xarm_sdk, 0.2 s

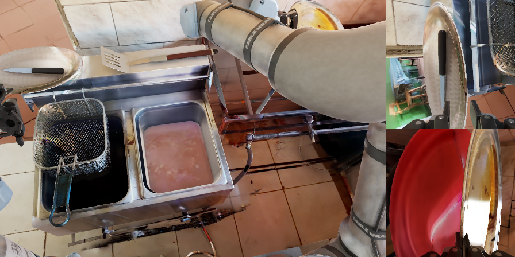R 673 -523 1032, -6 -84 -53, -3 -53 85, 5. L 586 329 998, 83 -10 -54, -54 7 -84, 28. Camera 74 -27 1630, 46 -16 -87, -20 -98 7
right.set_servo_cartesian([673.4, -522.7, 1031.8, 122.2, 0.2, -3.7])
right.set_gripper_position(44)
left.set_servo_cartesian([585.5, 329.3, 998.1, -122.8, 0.1, -96.8])
left.set_gripper_position(269)

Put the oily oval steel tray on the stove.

right.set_servo_cartesian([605.5, -468.4, 1053.7, 120.0, 0.1, 7.3])
right.set_gripper_position(0)
left.set_servo_cartesian([585.5, 329.4, 998.1, -122.8, 0.0, -96.9])
left.set_gripper_position(270)
